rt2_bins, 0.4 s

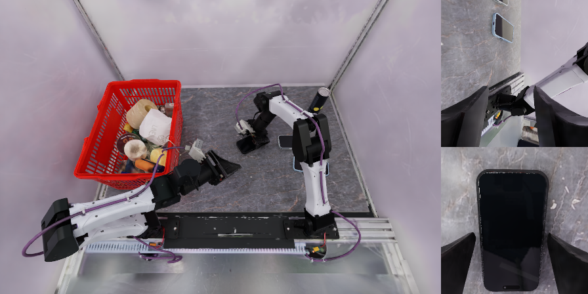R 388 -106 33, -25 47 -84, 88 47 0, 81. L 171 -6 204, 61 -73 -31, -1 -40 92, 48. Camera -109 17 851, 49 3 -87, 1 -100 -3

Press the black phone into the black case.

0 128 126 134 129 125 128 12 128 128 128 128 128 128 109
